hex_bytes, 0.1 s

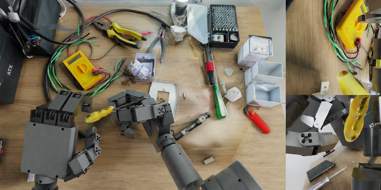R -88 483 121, -97 -25 -3, 24 -87 -43, 13, tips -60 -77 127, -63 -102 127, -34 -103 110, -5 -90 64. L -148 491 110, 35 85 39, -30 -29 91, 36, tips -58 86 125, -61 127 121, -39 153 127, -11 105 32. Camera 619, -2 94 33, 100 2 0

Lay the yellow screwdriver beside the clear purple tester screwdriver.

7F581D7F183A81F7FDE86800800800800800800800800800800800800800800800800800800B79800800800800800800800800800800800800
